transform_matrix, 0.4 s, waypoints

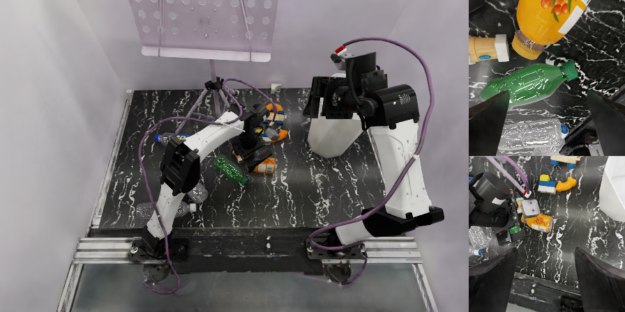R 297 -194 393, 70 25 -67, 14 -97 -21, 66. L 302 3 104, -3 -20 -98, -88 -47 12, 93. Camera -182 25 950, 51 2 -86, 0 -100 -2
right matrix: 0.702 0.144 0.697 0.297 -0.052 -0.966 0.252 -0.194 0.710 -0.213 -0.671 0.393; gripper: 0.066
left matrix: 0.483 -0.875 -0.027 0.302 -0.861 -0.469 -0.197 0.003 0.160 0.118 -0.980 0.104; gripper: 0.093

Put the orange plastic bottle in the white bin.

right matrix: 0.711 0.167 0.683 0.299 -0.007 -0.970 0.244 -0.196 0.703 -0.178 -0.689 0.386
left matrix: -0.094 -0.994 -0.053 0.316 -0.940 0.106 -0.325 -0.086 0.329 0.019 -0.944 0.097
